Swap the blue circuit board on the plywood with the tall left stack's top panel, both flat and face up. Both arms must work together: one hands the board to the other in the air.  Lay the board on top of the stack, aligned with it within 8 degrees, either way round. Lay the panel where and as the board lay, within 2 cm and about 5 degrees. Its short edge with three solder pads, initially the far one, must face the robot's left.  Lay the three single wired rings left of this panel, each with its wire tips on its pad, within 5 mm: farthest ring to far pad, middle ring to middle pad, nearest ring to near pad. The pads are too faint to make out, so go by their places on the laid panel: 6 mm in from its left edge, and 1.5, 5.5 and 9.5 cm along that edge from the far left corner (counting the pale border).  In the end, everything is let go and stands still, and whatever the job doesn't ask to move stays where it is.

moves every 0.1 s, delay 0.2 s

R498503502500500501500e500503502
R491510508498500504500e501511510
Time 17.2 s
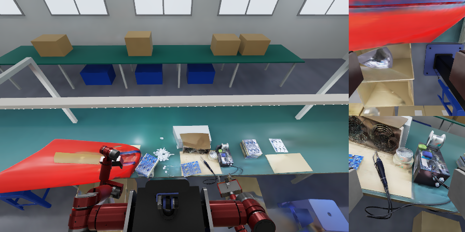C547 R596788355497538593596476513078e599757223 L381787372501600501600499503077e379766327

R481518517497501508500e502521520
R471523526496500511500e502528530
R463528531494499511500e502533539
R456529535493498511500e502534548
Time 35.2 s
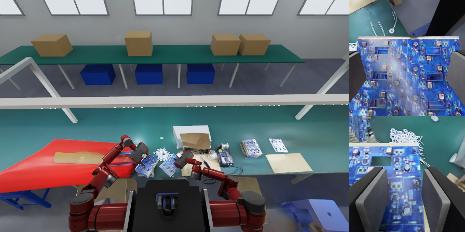C547 R503790394449571549569500572029e598760333 L442783384551583476454503411072e372741346

L500498501
hold
hold
hold
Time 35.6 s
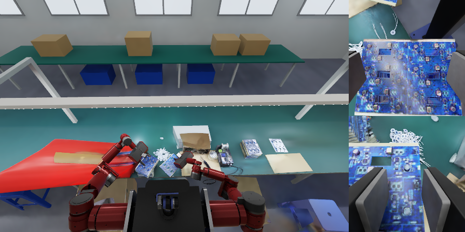C547 R503790394449571549569500572029e598760333 L442781384551583476454503411072e375740347

L510502497500502499500e508502501
L534507491498506498500e529504503
L560512480496511498500e553504505
L577510468496515498500e567501502
L579505461497516498500e569497497
L567501461497514498500e559494493
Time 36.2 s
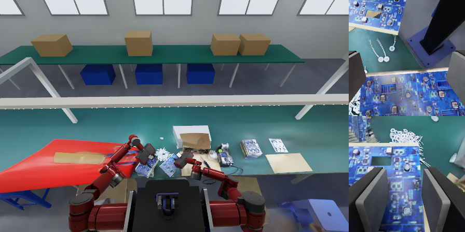C547 R503790394449571549569500572029e598760333 L464786377548581465441500419072e390741347

L542499472498509499500e538495494
L517498489500504499500e514498497
L503500498
hold
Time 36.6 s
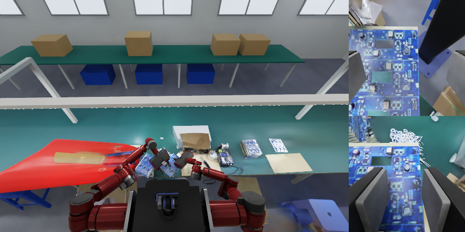C547 R503790394449571549569500572029e598760333 L483786366544579457431500428072e408739346

hold
hold
L500502500499500500490
L500503500499500499490
L500503501500500499481
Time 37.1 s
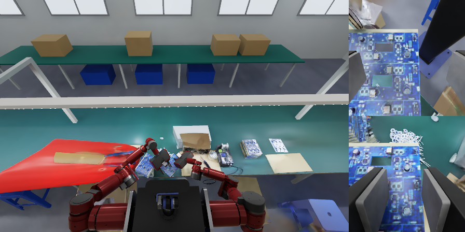C547 R503790394449571549569500572029e598760333 L483787366544579457430499428065e409739346

L499504501500500500481
L499503501500500500492
L500503501
L500503500499500499500
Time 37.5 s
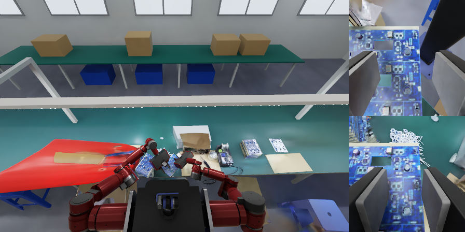C547 R503790394449571549569500572029e598760333 L483788366545578457430500428044e409739346

L500502500
hold
L500501500
L500502500
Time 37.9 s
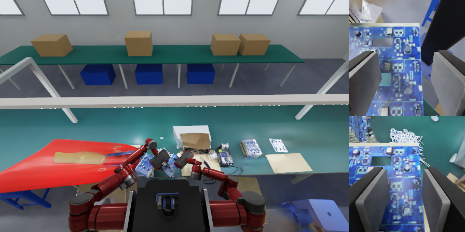C547 R503790394449571549569500572029e598760333 L483789366545577456430500428044e409740346

L500502500
L500503500
L500503500
L500502500
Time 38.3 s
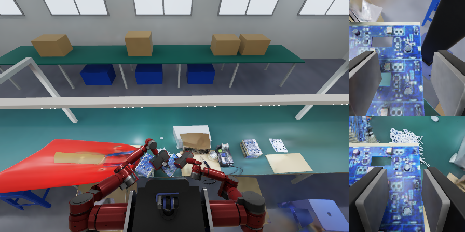C547 R503790394449571549569500572029e598760333 L483790367546577456430500428044e409740346

L500502500
L500502500
hold
hold
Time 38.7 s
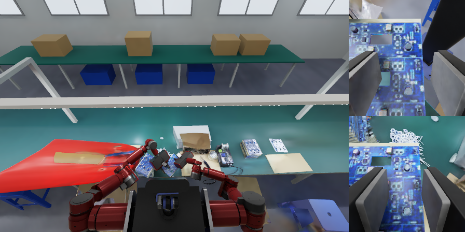C547 R503790394449571549569500572029e598760333 L483790367546577456430500428044e409740346

hold
hold
L500501500500500500490
L500501500500500500490
L500500500500500500481
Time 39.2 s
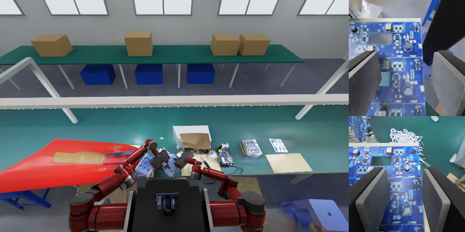C547 R503790394449571549569500572029e598760333 L483791367546577456430500428037e409740346

L500500500500500500483
L500500500500499500489
L500500500500499500490
L500500500500500500490
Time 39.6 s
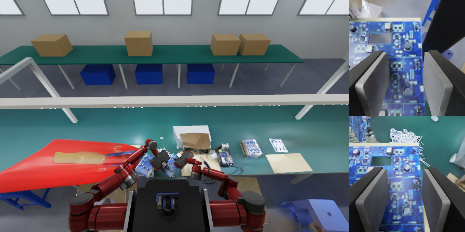C547 R503790394449571549569500572029e598760333 L483791367546577456430500428029e409740346

hold
hold
hold
hold
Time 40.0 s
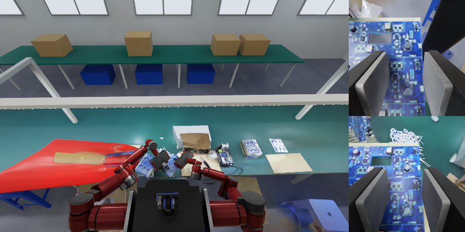C547 R503790394449571549569500572029e598760333 L483791367546577456430500428029e409740346

R500500500500500500515
R500500500500500500515
hold
hold
hold
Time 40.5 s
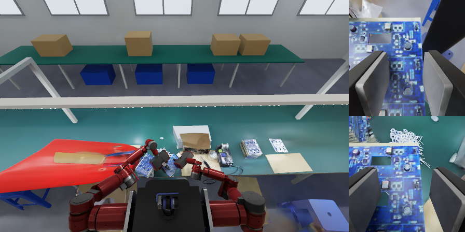C547 R503790394449571549569500572044e598760333 L483791367546577456431500428029e409740346

hold
R500494500
R500488500
R499485501
R499485501
R500486500
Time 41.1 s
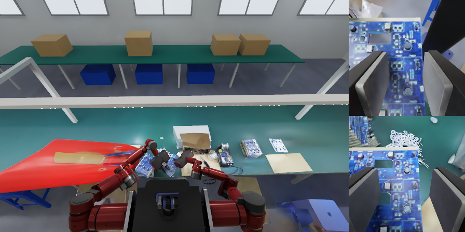C547 R503786394449571549569500572044e597759335 L483791367546577456431500428029e409740346

R500492500
R499497500
hold
hold
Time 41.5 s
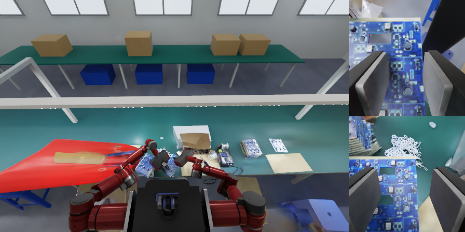C547 R503782394449571549569500572044e597757336 L483791367546577456431500428029e408741346

hold
L492500503499499500490e494503500
L470500510497496499490e478508501
L443499519496493499490e458514501
L417497525496490499490e442515498
L400493525498488499490e432514493
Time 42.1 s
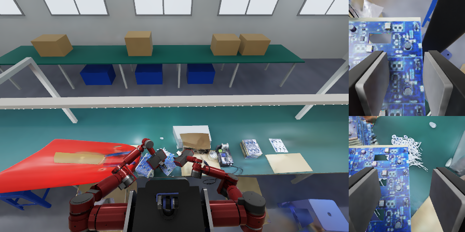C547 R503782394449571549569500572044e597757336 L470790370549575456434498425029e398743345

L390489521500488501490e428510488
L390484513502489503490e432503484
L401482505504491504490e440499481
L422485500505493504490e454497483
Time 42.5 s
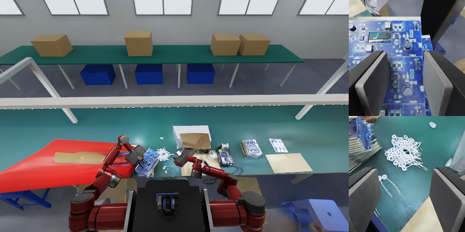C547 R503782394449571549569500572044e597757336 L425784378555575464447498415029e372747341

L453490499503496503490e473497488
L483497499e490498496
L497500500
hold
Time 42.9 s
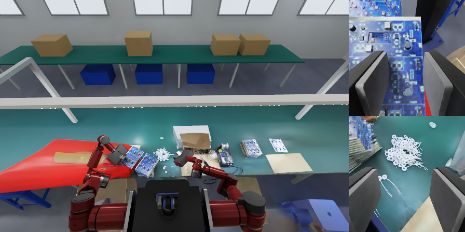C547 R503782394449571549569500572044e597757336 L403780377554579470453499412029e357747336

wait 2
R491502499500499500500e495498502
R467508495499496502500e483494507
R440513490498493504500e468487511
R425515487499491503500e456481513
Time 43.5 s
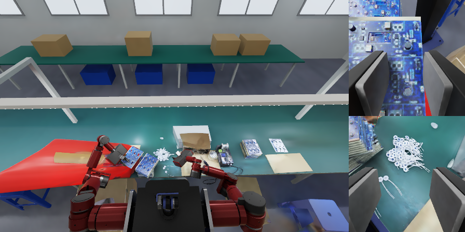C547 R496784393446570547567502574044e592755338 L403780377554579470453499412029e357746336

R421514486501491503500e450476511
R426509488502492504500e450474507
R439504492504493503500e455476503
R455499496505495502500e464480500
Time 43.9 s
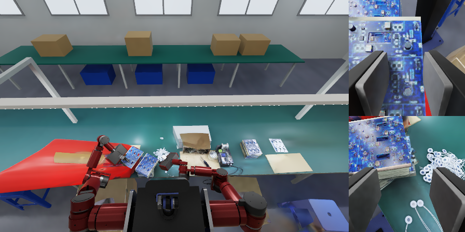C547 R463790387436566539557507582044e575747341 L403780377554579470453499412029e357746336

R474498499503497501500e478487499
R491499500e491495499
hold
hold
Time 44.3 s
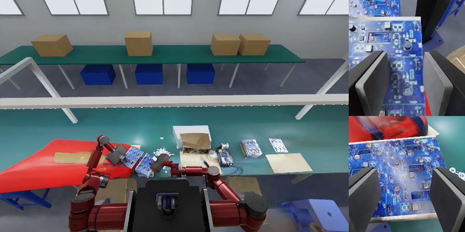C547 R450790386433563539553505585044e563741341 L403780377554579470453499412029e357746336

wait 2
R491504500501499501500e492499497
R474511501504497503500e476497490
R464509502507495504500e466495484
R471502501507496503500e472496486
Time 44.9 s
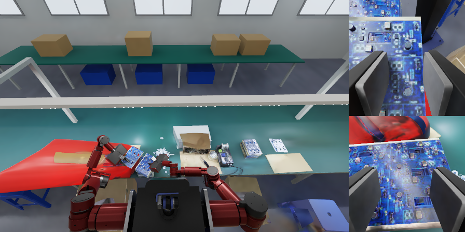C547 R447791386431561539552504585044e561741340 L403780377554579470453499412029e357746336

R488499499503498501500e488498493
R498500499
hold
hold
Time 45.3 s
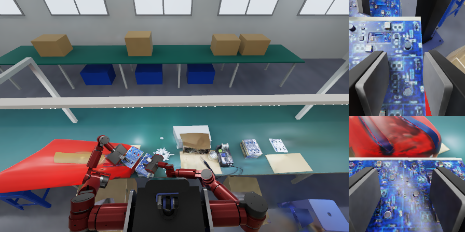C547 R438792387427556539547500588044e552739336 L403780377554579470453499412029e357746336

hold
R500502499500500500528
R500503499500500500528
R500503498500500501512
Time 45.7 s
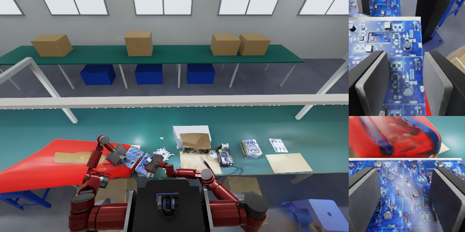C547 R438792386427556539547500588052e552740335 L403780377554579470453499412029e357746336

R500503498e501510494
R501504499
R500503498
R500502499
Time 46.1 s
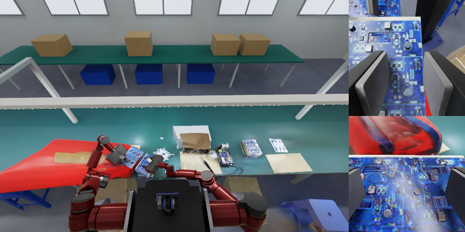C547 R438794386427555539547500588072e552742334 L403780377554579470453499412029e357746336

R500502499
R500502500
R500502500
R500502500e498506494
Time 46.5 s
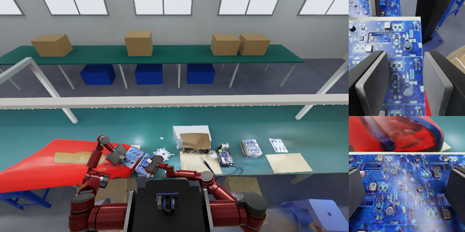C547 R438795386427555539547500588072e552743333 L403780377554579470453499412029e357746336

R500503500e498507493
R499503498
R500502499
R500502500
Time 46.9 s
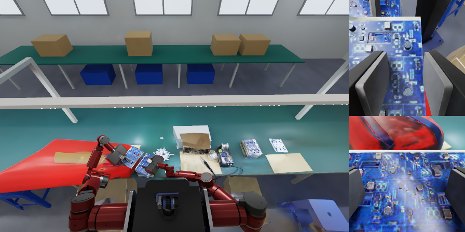C547 R438796386427555539547500588072e552745332 L403780377554579470453499412029e357746336

hold
hold
hold
hold
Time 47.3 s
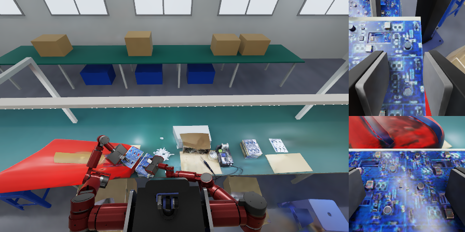C547 R438796386427555539547500588072e551745331 L403780377554579470453499412029e357746336

hold
R500501500500500500490
R500500500500500500490
R500500500500500500481
R500500500500500500482
R500500500500500500486
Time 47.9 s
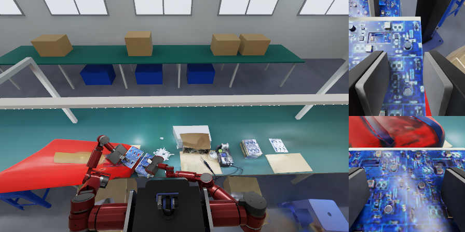C547 R438796385427555539547500588060e551745331 L403780377554579470453499412029e357746336

R500500500500500500490
R500500500500500500490
R500494500500500500490
R500488500
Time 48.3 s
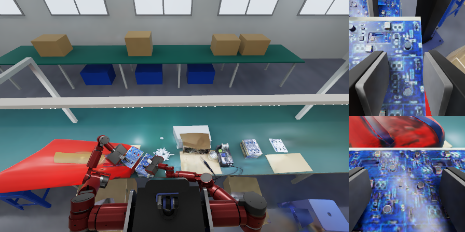C547 R438796385427555539547500588060e552745332 L403780377554579470453499412029e357746336

R500486501
R500486501
R500486501
R500491501
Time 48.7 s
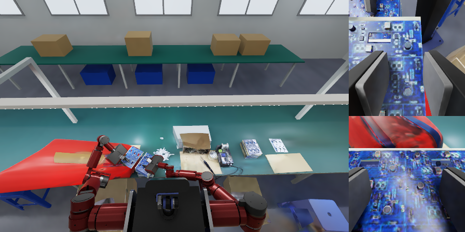C547 R438791385427556539547500588060e553744333 L403780377554579470453499412029e357746336

R500497500e500505497
R501500500e499506496
hold
hold
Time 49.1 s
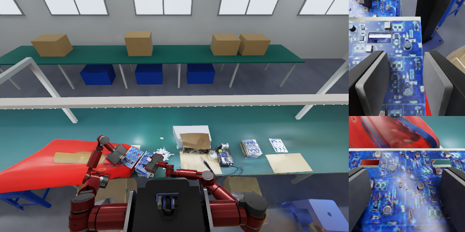C547 R438789385427555539547500588060e553743334 L403780377554579470453499412029e357746336

hold
hold
hold
hold
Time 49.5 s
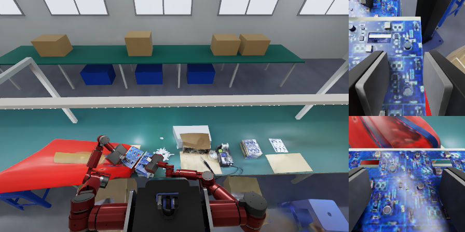C547 R438789385427555539547500588060e554744334 L403780377554579470453499412029e357746336

hold
R501501497e501502500
R505502491497500499490e507506500
R511502484495501500490e513512500
R515497481495502501490e520518499
R522492484495504501490e523520498
R527484489496505503490e525521496
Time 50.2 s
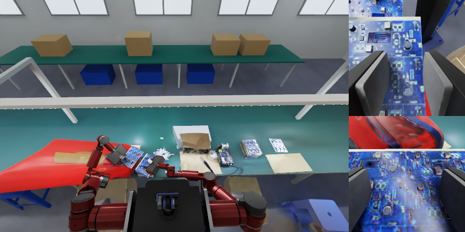C547 R442789379428558538549504587060e559749333 L403780377554579470453499412029e357746336

R532480496497506503490e526521494
R533479502498508503490e523518493
R528482504499507504490e518514494
R518489503499504503490e512509496
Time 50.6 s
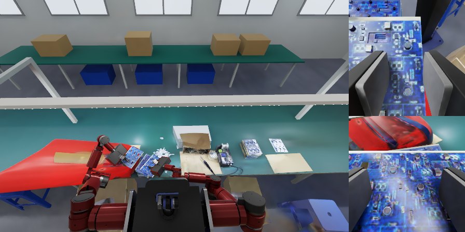C547 R456780377430557542557509582060e568756332 L403780377554579470453499412029e357746336

R507497501e504503498
hold
hold
hold
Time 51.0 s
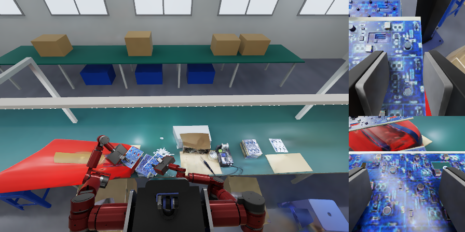C547 R460777378430556544559512580060e572760330 L403780377554579470453499412029e357746336

hold
R503501503500501500490e501502499
R510504509500504501490e504507494
R520510516499509502490e507514487
R531518521498513503490e511520479
R541526524498515503490e514525472
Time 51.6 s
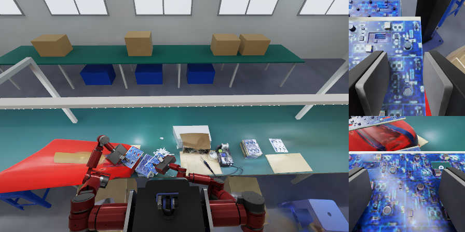C547 R463778381431555548563512577060e574762328 L403780377554579470453499412029e357746336

R552535524498517502490e516526466
R562542520498519500490e518526461
R570548513498520498490e519524457
R574551506498519496490e519521454
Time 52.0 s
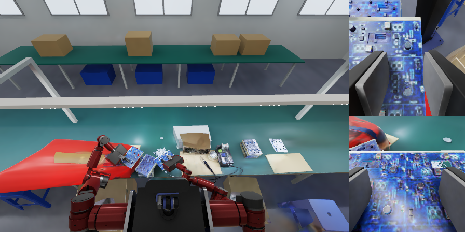C547 R487792394446553565582515556059e581773314 L403780377554579470453499412029e357746336

R575551498498517493490e517517454
R572548490498515492490e516512456
R565543485498513493490e515508460
R555535484498510493490e512505466
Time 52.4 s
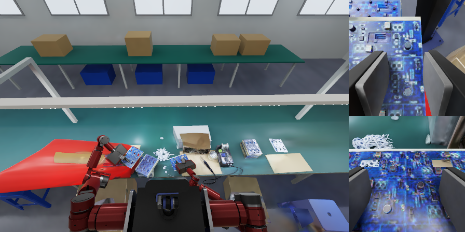C547 R519812395470557576595508532060e588780296 L403780377554579470453499412029e357746336

R541525486499507494490e509503475
R523515491499504497490e505501485
R508507496e502500495
hold
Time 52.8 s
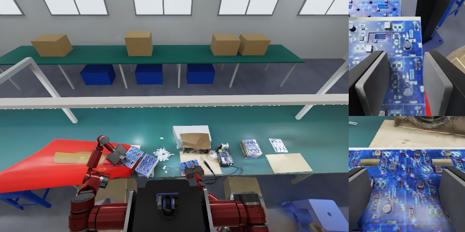C547 R536822391483560578598501521059e593782285 L403780377554579470453499412029e357746336

hold
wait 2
L518512496500500501490e509510498
L561535486500500502490e530531492
L593544474500500500490e545543485
